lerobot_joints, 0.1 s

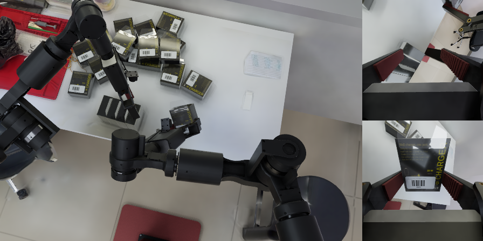R joints -7 92 21 -75 38 111 66, 471 -61 132, 59 -28 -76, 23 -84 49, 73. L joints 11 90 -80 -44 -56 114 7, 479 117 145, -33 -30 -89, -76 -48 44, 84. Camera 208 -105 1130, 26 6 -96, 23 -97 0
{"right_j1.pos": -7.3, "right_j2.pos": 91.9, "right_j3.pos": 20.5, "right_j4.pos": -74.8, "right_j5.pos": 38.3, "right_j6.pos": 111.3, "right_j7.pos": 65.8, "right_grip.pos": 86, "left_j1.pos": 11.4, "left_j2.pos": 89.9, "left_j3.pos": -80.2, "left_j4.pos": -44.2, "left_j5.pos": -55.7, "left_j6.pos": 114.4, "left_j7.pos": 6.7, "left_grip.pos": 98}

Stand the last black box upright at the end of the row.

{"right_j1.pos": -6.7, "right_j2.pos": 93.9, "right_j3.pos": 18.8, "right_j4.pos": -73.4, "right_j5.pos": 36.7, "right_j6.pos": 110.9, "right_j7.pos": 64.3, "right_grip.pos": 80, "left_j1.pos": 10.9, "left_j2.pos": 88.7, "left_j3.pos": -83.6, "left_j4.pos": -41.1, "left_j5.pos": -57.5, "left_j6.pos": 113.6, "left_j7.pos": 1.3, "left_grip.pos": 100}
